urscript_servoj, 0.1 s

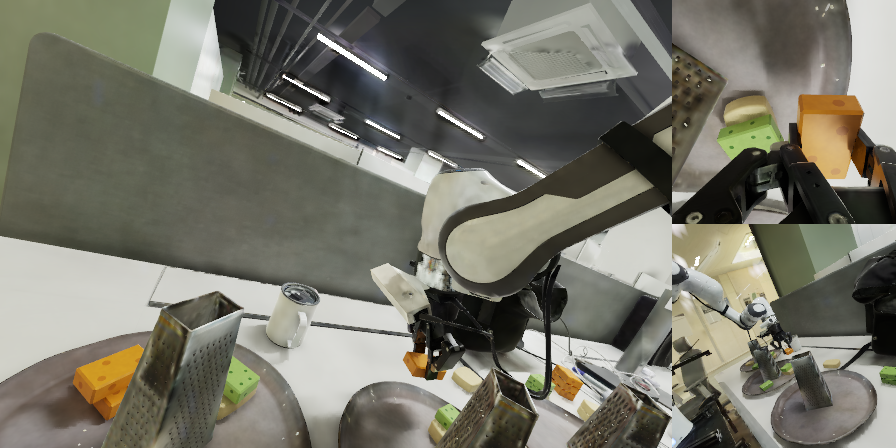R joints 38 39 -25 -107 -1 136 115, 604 94 96, -3 -31 -95, 99 -15 2, 41. Camera 312 513 346, 88 -45 -16, -37 -86 36
servoj([0.6627, 0.6743, -0.4419, -1.8688, -0.0101, 2.3756, 2.0094])
rq_move(138)

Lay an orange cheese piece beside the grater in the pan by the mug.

servoj([0.7001, 0.6791, -0.4129, -1.8918, 0.0189, 2.3801, 2.0633])
rq_move(254)
